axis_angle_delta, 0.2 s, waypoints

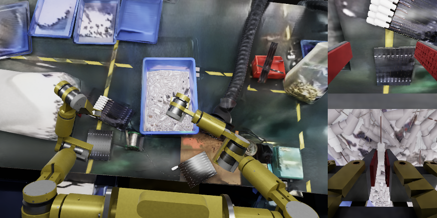R 533 -30 46, 24 1 -97, 13 99 5, 10. L 413 421 131, 1 0 -100, -2 -100 0, 83. Camera 79 30 1268, 34 1 -94, 8 -100 2

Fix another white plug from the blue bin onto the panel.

right position: -6.2 -0.4 6.6; rotation: 0.02 -0.05 1.00 23.1; gripper: 0.7
left position: 0.0 0.0 0.0
